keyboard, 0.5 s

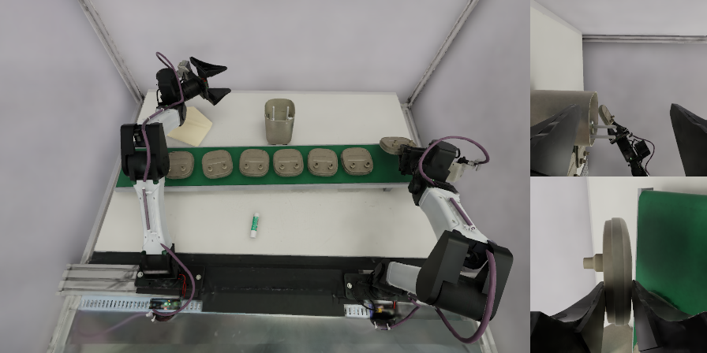R 429 690 485, 34 50 80, 1 85 -53, 23. L -146 634 749, 76 2 65, 0 -100 3, 88. Camera 844, -1 87 50, 100 1 0

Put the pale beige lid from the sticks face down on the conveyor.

R> d1 x12
